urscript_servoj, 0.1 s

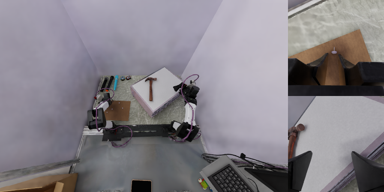R joints -24 62 51 -12 -31 21, 341 -351 252, 93 15 -33, -4 -85 -52, 87. L joints 10 81 34 -14 -37 -44, 265 431 33, 30 65 -70, 90 -43 -1, 22. Camera -170 18 977, 51 -3 -86, -2 -100 3
servoj([-0.4254, 1.0853, 0.8950, -0.2136, -0.5451, 0.3648]) # right
rq_move(0) # right
servoj([0.1714, 1.4091, 0.5994, -0.2374, -0.6382, -0.7676]) # left
rq_move(191) # left

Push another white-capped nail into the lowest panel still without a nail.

servoj([0.1850, 1.4505, 0.5884, -0.1721, -0.6302, -0.7511]) # left
rq_move(194) # left
